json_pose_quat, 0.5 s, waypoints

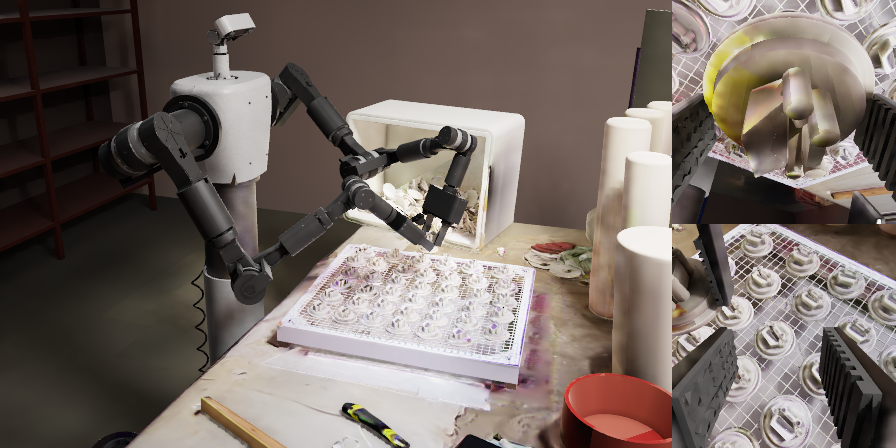R 585 22 227, 58 49 -65, 64 -77 -1, 39. L 582 117 209, -26 -27 -93, 71 -70 0, 65. Camera 939 -1679 911, -32 88 -34, 94 34 0
{"right": {"position": [0.585, 0.022, 0.227], "rotation": [0.147, -0.855, -0.307, -0.392], "gripper": 0.039}, "left": {"position": [0.582, 0.117, 0.209], "rotation": [0.073, 0.906, 0.379, -0.176], "gripper": 0.065}}

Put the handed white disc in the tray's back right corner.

{"right": {"position": [0.557, 0.092, 0.248], "rotation": [0.179, -0.816, -0.339, -0.432], "gripper": 0.038}, "left": {"rotation": [0.073, 0.905, 0.379, -0.176], "gripper": 0.024}}
